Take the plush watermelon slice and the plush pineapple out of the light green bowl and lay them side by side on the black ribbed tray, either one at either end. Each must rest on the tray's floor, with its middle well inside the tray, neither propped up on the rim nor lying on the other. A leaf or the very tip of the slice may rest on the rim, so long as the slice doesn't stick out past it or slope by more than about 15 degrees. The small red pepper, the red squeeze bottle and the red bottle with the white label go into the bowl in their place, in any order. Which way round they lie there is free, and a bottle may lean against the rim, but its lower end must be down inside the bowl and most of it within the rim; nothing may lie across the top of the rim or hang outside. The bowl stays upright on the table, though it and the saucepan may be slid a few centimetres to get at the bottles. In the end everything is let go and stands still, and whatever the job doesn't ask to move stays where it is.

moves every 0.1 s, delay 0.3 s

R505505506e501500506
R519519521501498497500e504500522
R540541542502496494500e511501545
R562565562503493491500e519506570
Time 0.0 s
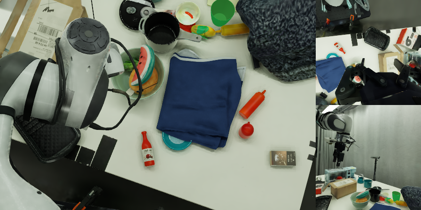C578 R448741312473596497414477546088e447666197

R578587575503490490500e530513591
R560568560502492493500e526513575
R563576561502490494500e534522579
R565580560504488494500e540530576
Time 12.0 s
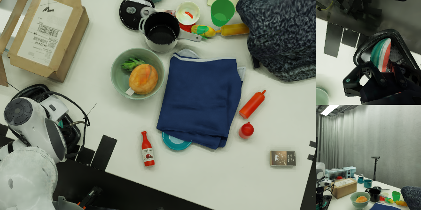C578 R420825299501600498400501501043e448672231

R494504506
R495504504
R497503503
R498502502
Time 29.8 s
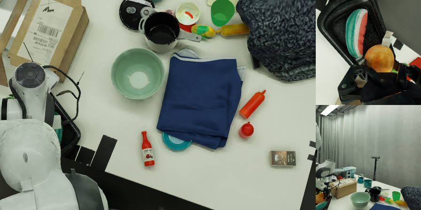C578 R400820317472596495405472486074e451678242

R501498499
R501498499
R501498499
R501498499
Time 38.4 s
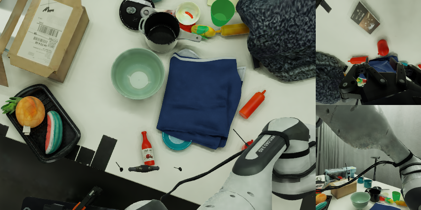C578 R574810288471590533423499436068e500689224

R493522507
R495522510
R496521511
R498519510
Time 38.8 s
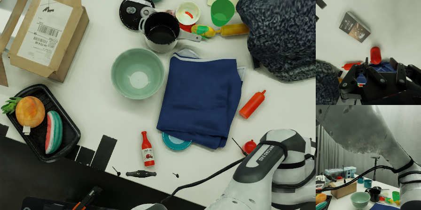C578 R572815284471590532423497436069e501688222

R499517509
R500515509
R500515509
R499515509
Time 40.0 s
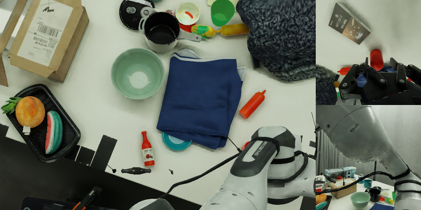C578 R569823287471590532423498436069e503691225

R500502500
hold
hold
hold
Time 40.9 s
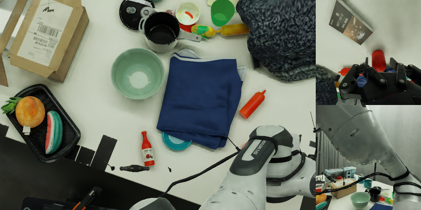C578 R570824288473590533423500437067e503692225

R499498500500500501460
R499498500500499500461
R498484501500499500461
R496469502500499500461
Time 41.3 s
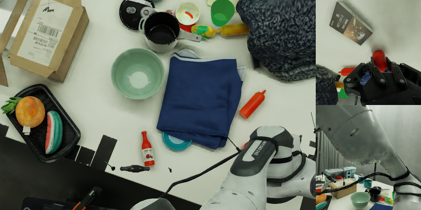C578 R570824288473590534422500437040e503692225

R487450508
R478436512
R465433518
R453435521497501501490
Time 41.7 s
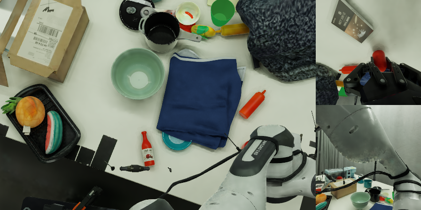C578 R570819289472590534423501436040e500689224

R460457513496502500490
R472477504496502500490
R484493494496502500490
R493502490496502501490
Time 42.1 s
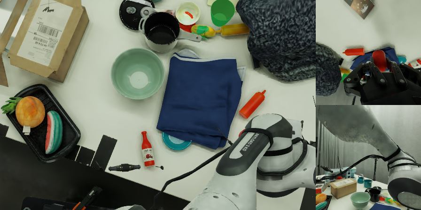C578 R561800297472589536424502435040e492682222

R496504491496502501490
R498502493497502500490
R499500495
R500499497
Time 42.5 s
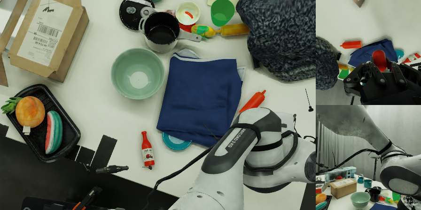C578 R558798298472589535424501436040e488679221

R500498499
hold
hold
hold
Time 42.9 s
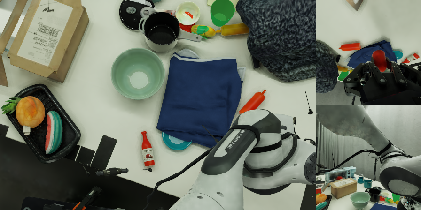C578 R558799296472590534423500437040e487679221

hold
hold
hold
hold
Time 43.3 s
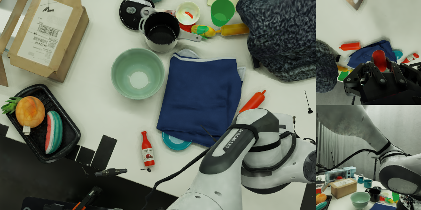C578 R557798296472590533423500437040e487678221

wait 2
R488500508497502499490
R476500515493503498490
R464499522490505498490
R457497527489505497490
R455496527489506497490
R469497517493505497490
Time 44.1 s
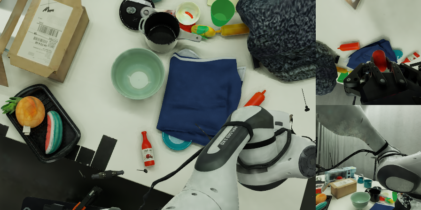C578 R554799298473591530421498438040e485678222

R470497515493505497490
R470498515492506497490
R465498519490507497490
R471498516493505498490
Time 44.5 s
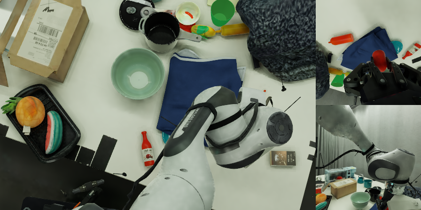C578 R542798306477595522419494442040e479676224

R469498518493505497490
R469499518492506497490
R465499521490507496490
R472499517493506497490
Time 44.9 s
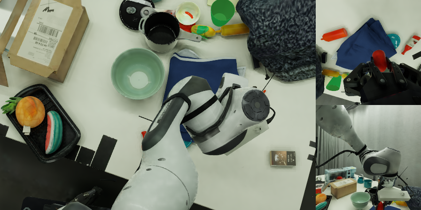C578 R532797312481597514415491447040e475675226

R470498519493506497490
R470497520492506497490
R466497522490507496490
R473497519492505498490
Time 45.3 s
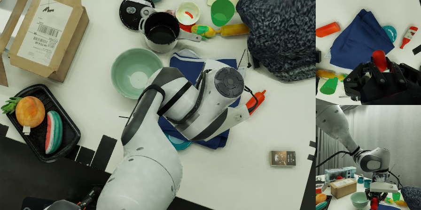C578 R522798318486599506412490453040e472675228

R471497521492505498490
R471497522491506498490
R467498525489507497490
R475500522491505499490
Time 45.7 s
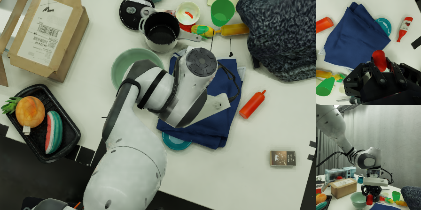C578 R512797323491600500409492459040e469675230

R473503525491505499490
R473505525491505499490
R468506528490506498490
R475505524492505499490
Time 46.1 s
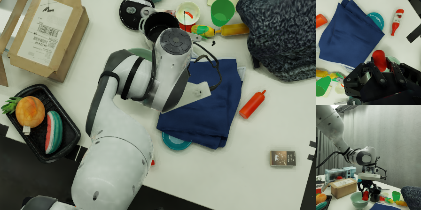C578 R502795328494600494407492464040e467676234

R474510525490506497490
R474514525488508495490
R473517526486508495490
R479530523485509494490
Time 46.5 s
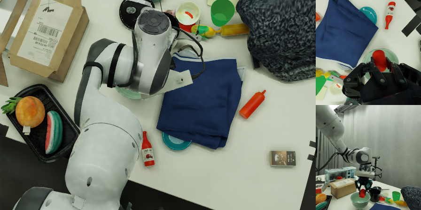C578 R493796334497599487405493469040e466679239

R488539518485509493490
R497542513486509494490
R503541510490507496490
R506536508493505498490
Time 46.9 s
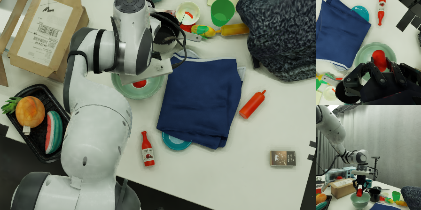C578 R485800338502597477403497476040e465683247

R506529506495503499490
R505522506496502499490
R504518506497502499490
R503516506497502499490
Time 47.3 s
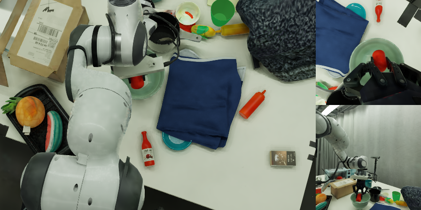C578 R484813340505595469402499482040e466691256

R502515506
R503515506
R503515506
R503515506
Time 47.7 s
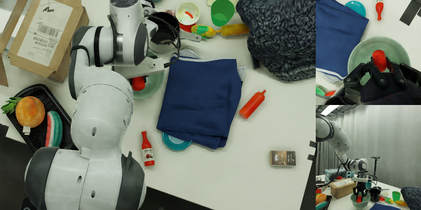C578 R484816340506594467402500483040e467694258

R503513506
R503510507
R503508507
R503506507
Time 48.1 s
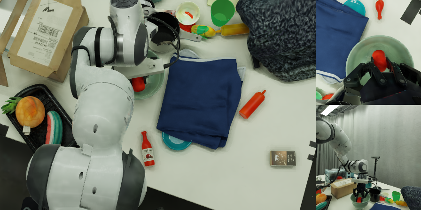C578 R484819339505594466401500483040e467695259

R503506506
R502506506
R502506505
R501505504
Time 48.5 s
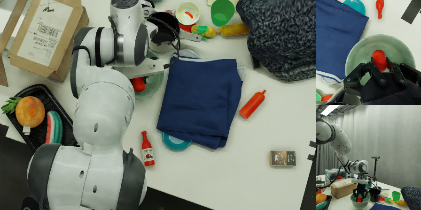C578 R484819340506594466401500483040e467696260

R501502502
hold
R500497498
R500497497
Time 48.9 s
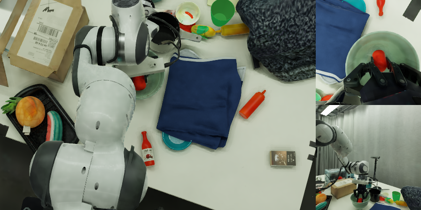C578 R485821341505594466401500484040e467698261

R499497497
R499498497
R499498498
R500498498
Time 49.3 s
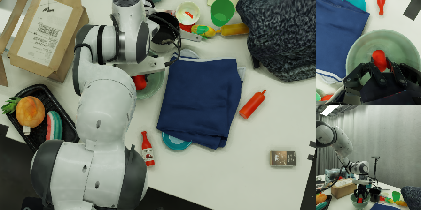C578 R485821342505594466401500484040e467698262

R500498498
R500498499
R500498499500500500524
R500498499500500500524
R500498499500500500524
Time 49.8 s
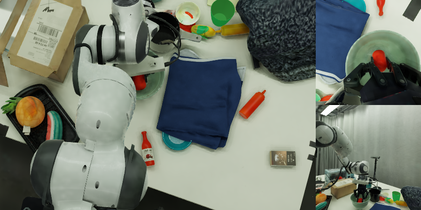C578 R485821341505594465401500484040e467698262

R500498499500500500516
R499486504500500500507
R498474508
R502457514501501500500
